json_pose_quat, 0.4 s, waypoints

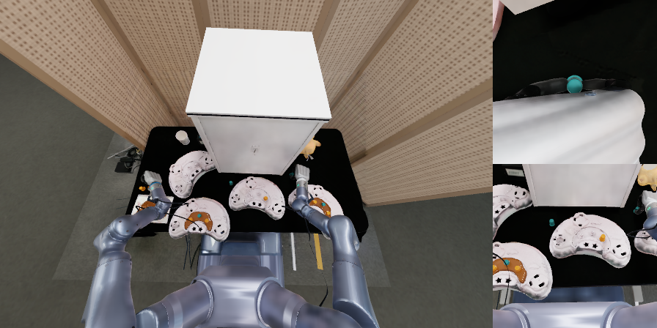R 512 -329 15, 12 32 -94, 93 -36 0, 16, tips 6 102 105, -7 120 136, -14 88 86, -30 82 72, -47 87 67. L 422 541 32, -35 55 -76, 91 40 -14, 36, tips -14 104 117, -4 133 140, 8 84 88, 24 83 75, 41 91 65. Camera 222 -24 901, 37 -1 -93, 0 -100 2
{"right": {"position": [0.512, -0.329, 0.015], "rotation": [0.098, -0.813, -0.556, -0.144], "gripper": 0.016, "thumb": [0.006, 0.102, 0.105], "index": [-0.007, 0.120, 0.136], "middle": [-0.014, 0.088, 0.086], "ring": [-0.030, 0.082, 0.072], "little": [-0.047, 0.087, 0.067]}, "left": {"position": [0.422, 0.541, 0.032], "rotation": [0.322, -0.532, -0.772, -0.134], "gripper": 0.036, "thumb": [-0.014, 0.104, 0.117], "index": [-0.004, 0.133, 0.140], "middle": [0.008, 0.084, 0.088], "ring": [0.024, 0.083, 0.075], "little": [0.041, 0.091, 0.065]}}

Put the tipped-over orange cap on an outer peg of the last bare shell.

{"right": {"position": [0.509, -0.328, 0.030], "rotation": [0.099, -0.812, -0.557, -0.144], "gripper": 0.000}, "left": {"position": [0.422, 0.540, 0.016], "rotation": [0.322, -0.533, -0.771, -0.133], "gripper": 0.034}}
